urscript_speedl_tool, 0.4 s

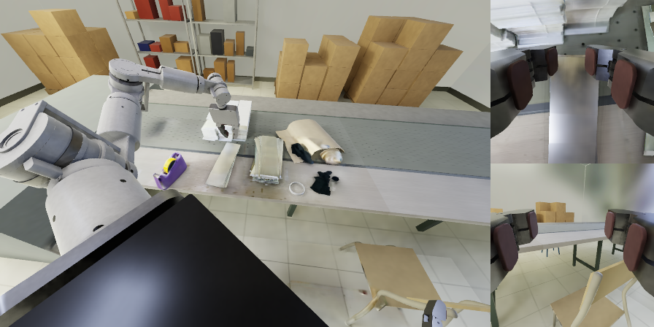R 610 618 1, 65 -13 75, 75 -1 -66, 101. L -83 690 924, 9 93 36, 97 -1 -24, 49. Base. Head 42 46. Camera 782, 1 72 69, 100 -2 0

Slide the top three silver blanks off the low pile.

speedl(in_tool([0.000, 0.000, 0.000, 0.00, 0.00, 0.00]), a=5) # right
rq_move(0) # right
speedl(in_tool([0.052, 0.029, 0.099, 0.00, -0.24, -0.02]), a=5) # left
rq_move(183) # left
set_base([0.000, 0.000, -0.007])
set_head([0.00, 0.00])
